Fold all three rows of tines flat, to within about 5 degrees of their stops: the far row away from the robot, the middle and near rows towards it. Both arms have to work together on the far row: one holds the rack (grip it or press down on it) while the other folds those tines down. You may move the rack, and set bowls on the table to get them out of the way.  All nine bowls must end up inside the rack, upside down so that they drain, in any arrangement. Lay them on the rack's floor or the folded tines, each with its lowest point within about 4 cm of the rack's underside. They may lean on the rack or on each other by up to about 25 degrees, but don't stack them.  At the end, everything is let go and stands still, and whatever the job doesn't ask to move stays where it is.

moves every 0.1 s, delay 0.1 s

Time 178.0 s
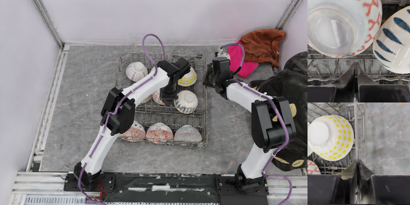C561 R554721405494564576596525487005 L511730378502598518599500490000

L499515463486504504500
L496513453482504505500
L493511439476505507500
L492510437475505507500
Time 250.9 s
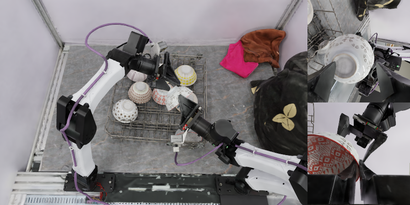C561 R517676354421488561496403475007 L516676369589546495544413477072

R502483499504500504495 L491494507501496500500
R502485499504500504495 L490495508501496500500
R503488499504500504495 L491495508500496500500
R501492498503500503495 L491497508500496501500
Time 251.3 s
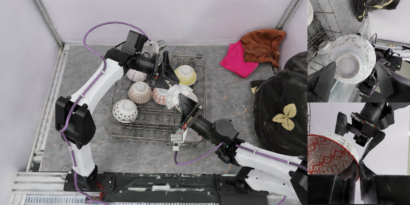C561 R517673354422486561497404473007 L515675370589545497543413476072

R501494498502500503495 L492498508500497501500
R501494498502500503495 L492498508500497501500
R502494499502500503495 L492498508500497501500
R502494499502500503495 L492498508500497501500
R502494499502500503495 L492498508500497501500
R501495499502500503495 L493498508
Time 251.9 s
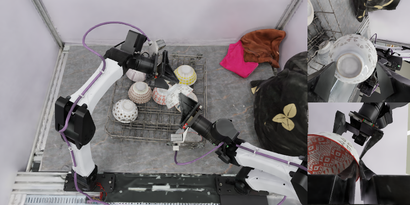C561 R517672354422485560497404473006 L514675370589546497544413476072

R501495499502500503495 L494498508
R502496499 L494498508
R500512501497500498495 L496498512505497499500
R500514502496500498495 L497501511504497500500
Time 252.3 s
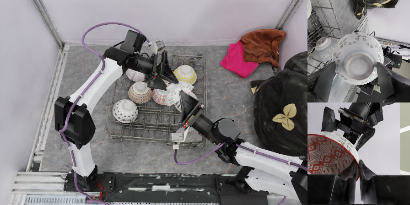C561 R517667353422478559502405468006 L514674368589546494544412480073

R500514501496500497495 L498501510504497500500
R500514501496500497495 L498501510504497500500
R499514501496500497495 L498501510504497500500
R499514501496500497495 L499501508504498500500
R499515501496500497495 L500500506503499500500
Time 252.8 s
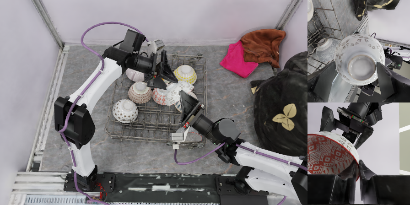C561 R517667353423478559502406467006 L513674369589546496544413479073

R499515501496500497495 L500500505
R499515501496500497495 L499501504
R499514501496500497495 L499501503
R499513501497500497495
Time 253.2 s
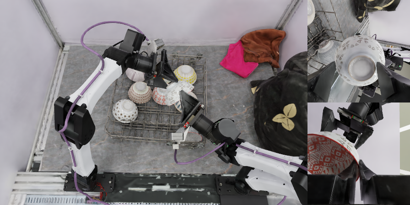C561 R518667353423478560502405468006 L513674371589546498545413478073

R499512501497500497495
R499511501497500497495 L501499497
R499509501498500498495 L502499495
R499508501498500498495 L503498494
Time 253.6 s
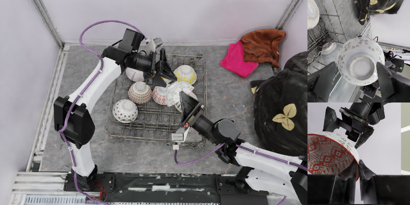C561 R518669353423479560502405468006 L512674372588547500546414477073

R499507501 L503499494
R499505501 L503498495
R499503501 L502499495
R500502500 L502499496
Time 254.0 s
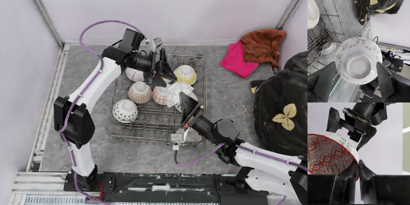C561 R517670353422481560500405470006 L512675372588547500546414477073

L501498496
L501498497
L500499498
hold
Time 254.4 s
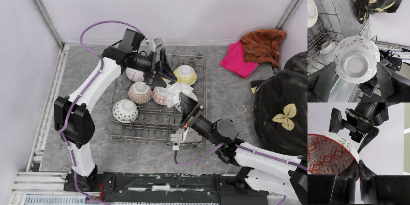C561 R517671353422482560499404470006 L513674372589546499545414478073

hold
R500498500
hold
R500498500
R500498500 L502501498501499500500
R500498500 L503503495
R500498500 L503503495
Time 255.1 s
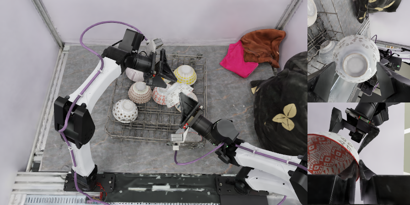C561 R517671353422482560499404470006 L513675371589546498545413478073

R500498500 L504500494
R500498500 L505495496503498499500
L505494496503499499500
R500498500 L504493495504499499500
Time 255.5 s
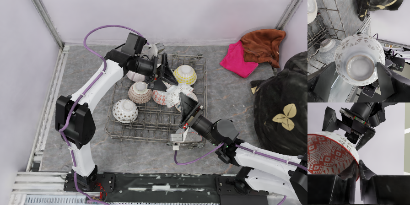C561 R517671354422482560499404471006 L514678370588547496546413481073

R500497499 L504493494504499499500
R500497499 L505494493503500500500
R499497498 L504493493
R499496498 L504493493
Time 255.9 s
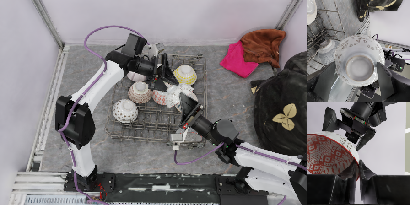C561 R518672354423482561499404471006 L514679370589546497545413481073

R499496498 L504493493503500500486
R500496499 L504493493503500500486
R500496499 L503493493503500500489
R501493499 L501494493
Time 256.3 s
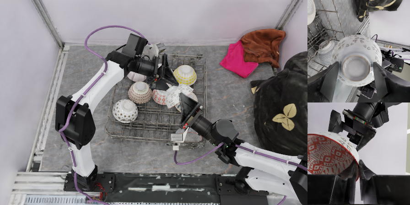C561 R518673354422484561498404472006 L515678369589546496544413480060

R501493499 L501495494
R501493499 L501496495
R500495499 L501498496
R500496500 L501501496499501500489
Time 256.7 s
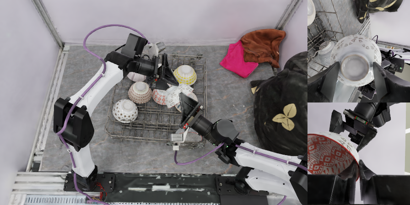C561 R518671354422482561499404471006 L515676369589546499545414478060

R500498500 L501502497498501500489
R500498501 L501502496498501500491
L501503496498501500493
L501503496498502500493
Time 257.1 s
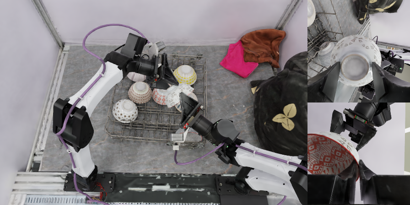C561 R518671354423482561500404471006 L515676369589546500545414477056

L501503496498502501493
L501503496498502501460
L501503496
L501503496
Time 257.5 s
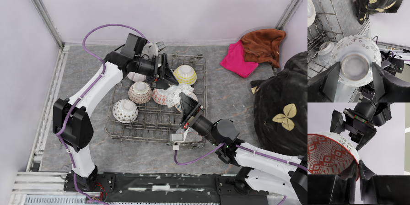C561 R518671354423482561500404471006 L515676369589546500545414477056

L501503496
L501503496
L501503496
L501503496
L501503496
L501503496
L501503496
L501503496
L501503496
L501503496
L501503496
L501503496
L501503496
L501503496
L501503496
L501503496
L501503496
R499499500500500500523 L501503495
R499499500500500500523 L501503496
R499499500500500500521 L501503496498502501460
R498506502498500498500 L498501503500500500460
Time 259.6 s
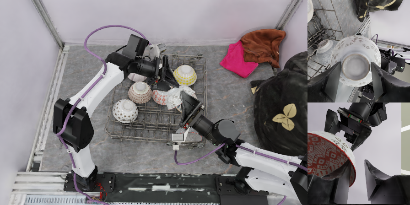C561 R518669353423479560502405468028 L516677367588547498546414478052

R498507502498500497500 L498501505500500499460
R498507502497500497500 L498500505500500499460
R498507502498500498500 L498500505
R499506501498500498500 L498500505
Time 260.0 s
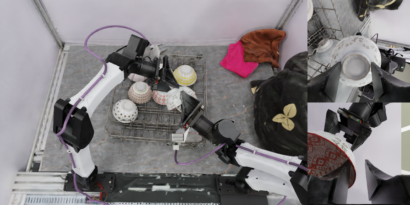C561 R518669353423479560501405469029 L516677367588548497546414478052

R501505500 L499498505
R510506493 L496497506
R519508486 L494495508
R527514476495503500500 L487495512505499502490
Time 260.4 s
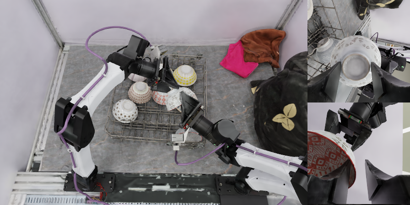C561 R518670352422480560501405469029 L516678366588547495545413479052

R531524470491505500500 L480499519509497505490
R524535472483510500500 L477508520515496511490
R518545477476515499500 L477516520520494517490
R511562484468518496500 L481519515524495520490
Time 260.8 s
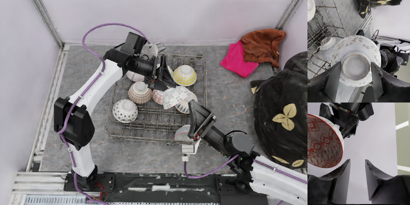C561 R526664341424473559509405469029 L512678368587550496547416473052

R509580491462521491500 L485515512526496520490
R515578492463524490500 L487511509529497520490
R521568490466526492500 L486507507530497519490
R522558488468526494500 L484505506531497519490
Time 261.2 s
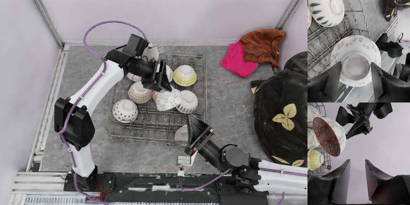C561 R524677332429492570508400497029 L508686370575565506562433460052

R523554486470526495500 L483503508532496519490
R523556486471526495500 L484502513533496518490
R524558486472525495500 L485502516533496518490
R522562496476523495500 L485501519533496516490
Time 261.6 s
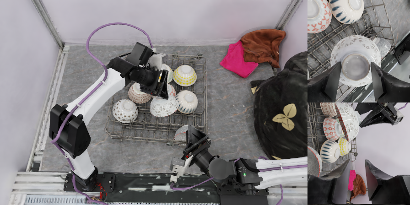C561 R524688325441515579510404525029 L505692367562576519571456445052

R520564505480521495500 L485500521533495515490
R519556510486517495500 L486495521529494511490
R516542509490513496500 L485496521527494508490
R514529506494508497500 L486496522524494505490
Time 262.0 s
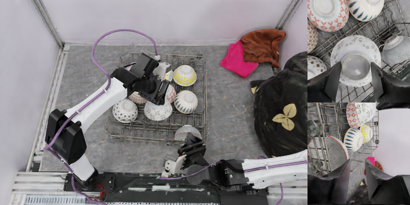C561 R526702325454532583513410542029 L501698366549581532575479437052

R512523503495505497500 L485498521522494503490
R511522503497504495500 L488495520520495502490
R511522503497503494500 L492491520520495500490
R511521502498502494500 L496486520518495499490
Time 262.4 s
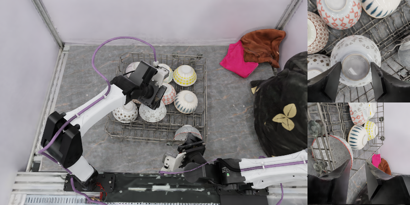C561 R526704325457534584517412545029 L496705367543582539576491436052

R511519502498502494500 L498484519517495497490
R512518501499502494500 L500484518515495497490
R512518501499502493500 L499486516514495496490
R513518501499502493500 L499488515513495497490
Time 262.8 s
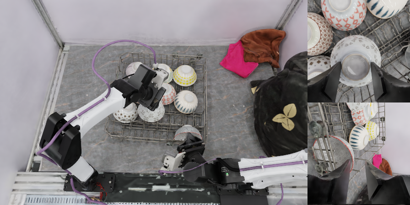C561 R526705325457534583518413545029 L495707368542581542576495435052

R512517502499502493500 L499488515513495496490
R511515501500502493500 L500485516513495496490
R508510501500501495500 L500481516513495496490
R504504500 L500481515512494497490
